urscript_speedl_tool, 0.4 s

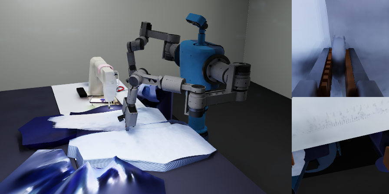R -68 717 2130, 13 99 5, -11 -3 99, 68. L -97 754 1596, -15 96 24, -25 -27 93, 8. Camera 822, 0 34 94, 100 0 0

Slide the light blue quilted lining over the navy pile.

speedl(in_tool([0.000, 0.000, 0.000, 0.00, 0.00, 0.00]), a=5) # right
rq_move(1) # right
speedl(in_tool([0.021, 0.048, 0.020, -0.05, 0.01, 0.00]), a=5) # left
rq_move(255) # left
